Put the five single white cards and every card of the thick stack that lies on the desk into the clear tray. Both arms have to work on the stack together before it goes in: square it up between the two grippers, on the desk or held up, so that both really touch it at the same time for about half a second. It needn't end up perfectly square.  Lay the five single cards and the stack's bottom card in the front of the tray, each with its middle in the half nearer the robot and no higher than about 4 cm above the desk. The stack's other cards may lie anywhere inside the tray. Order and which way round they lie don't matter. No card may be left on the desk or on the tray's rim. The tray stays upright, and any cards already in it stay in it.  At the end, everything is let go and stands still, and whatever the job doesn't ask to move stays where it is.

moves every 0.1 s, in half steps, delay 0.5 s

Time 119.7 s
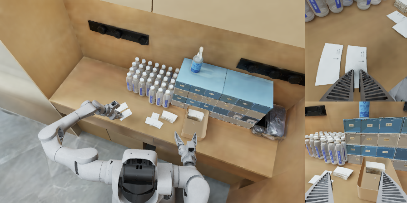C557 R561787377505536593600503494119e533736217 L448834432540587530561500421013e376718344

L501506486
L497504488
L497504490
L497506490
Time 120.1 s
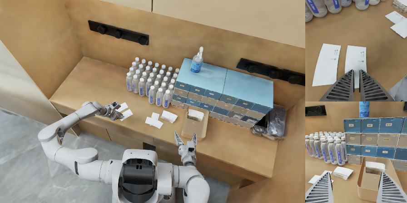C557 R561787377505536593600503494119e533736217 L449834431539587531561500421013e376718343

L500500500500500500500
hold
hold
hold
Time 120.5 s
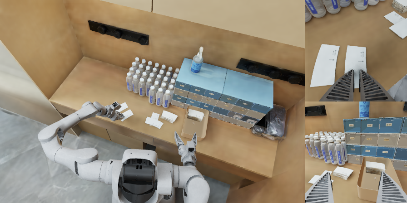C557 R561787377505536593600503494119e533736217 L450834430540587531561500421013e376718343

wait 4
L500492500
L500482500
L504480504500500500540
L509484512500500500540
L515492513500500500537
L515496515500498500518
L511498515500498500509
L507496514
L505498510
L504500508
